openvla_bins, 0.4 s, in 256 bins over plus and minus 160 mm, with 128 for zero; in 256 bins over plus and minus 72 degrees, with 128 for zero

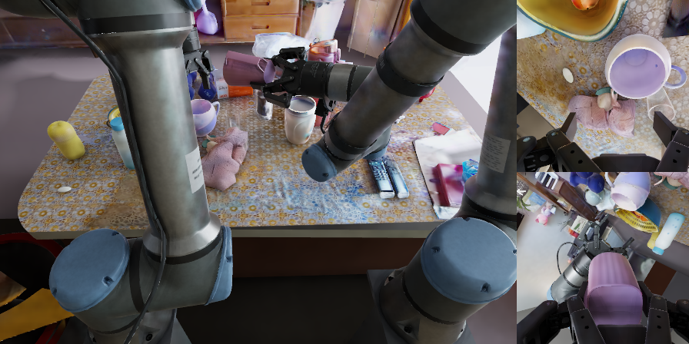R 1 -227 725, -88 -23 41, -33 93 -19, 59. L -173 -217 877, 12 87 48, 54 -46 70, 88. Camera 657, -1 -68 -73

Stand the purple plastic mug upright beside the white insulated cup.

128 128 128 128 128 128 52 158 115 89 123 164 98 255
